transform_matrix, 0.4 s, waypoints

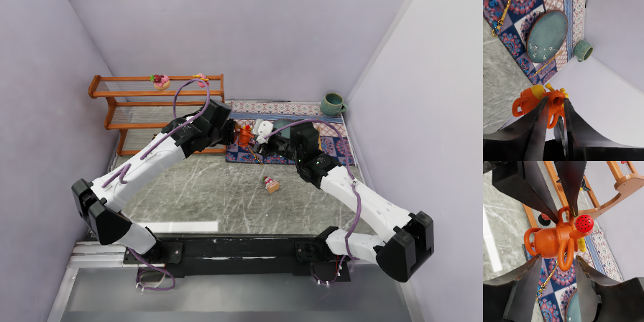R 312 -50 285, 54 81 -23, 78 -37 51, 41. L 338 12 295, 70 -25 -67, 66 -12 74, 19. Camera -122 8 859, 52 -2 -86, -2 -100 2
right matrix: -0.329 0.778 0.536 0.312 0.447 -0.371 0.814 -0.050 0.832 0.507 -0.226 0.285; gripper: 0.041
left matrix: 0.264 0.663 0.700 0.338 0.961 -0.117 -0.252 0.012 -0.086 0.739 -0.668 0.295; gripper: 0.019

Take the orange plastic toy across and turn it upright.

right matrix: -0.344 0.763 0.547 0.315 0.422 -0.394 0.816 -0.048 0.839 0.512 -0.187 0.299
left matrix: 0.270 0.662 0.699 0.338 0.959 -0.123 -0.255 0.012 -0.083 0.739 -0.668 0.295; gripper: 0.000
